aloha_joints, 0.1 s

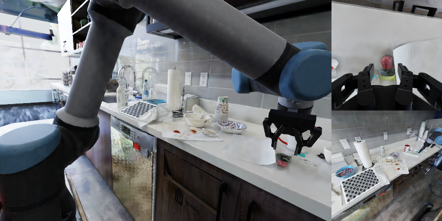R joints -225 -67 96 -130 -73 127, 610 -315 81, 34 7 -94, -18 98 1, 45. Camera 18 -437 287, 62 75 -22, 77 -63 4
[-3.920, -1.172, 1.669, -2.275, -1.283, 2.217, 0.53]

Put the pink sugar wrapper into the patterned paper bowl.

[-3.922, -1.172, 1.677, -2.289, -1.276, 2.220, 0.49]
